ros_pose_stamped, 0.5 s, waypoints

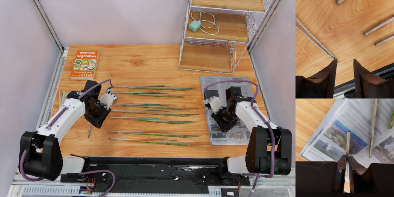R 210 -326 31, 12 11 -99, 64 -77 -1, 3. L 212 262 73, 16 -11 -98, -60 -80 0, 23. Camera -168 8 960, 50 2 -86, 2 -100 -2
right_pose: {position: {x: 0.2099, y: -0.3258, z: 0.0310}, orientation: {x: -0.937, y: -0.340, z: -0.076, w: 0.033}}
right_gripper: {position: 0.0033}
left_pose: {position: {x: 0.2124, y: 0.2623, z: 0.0727}, orientation: {x: 0.944, y: -0.315, z: 0.094, w: 0.029}}
left_gripper: {position: 0.0232}

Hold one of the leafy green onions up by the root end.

right_pose: {position: {x: 0.2123, y: -0.3224, z: 0.0351}, orientation: {x: -0.930, y: -0.354, z: -0.090, w: 0.046}}
right_gripper: {position: 0.0209}
left_pose: {position: {x: 0.1957, y: 0.2212, z: 0.0595}, orientation: {x: 0.838, y: -0.529, z: 0.125, w: 0.054}}
left_gripper: {position: 0.0241}
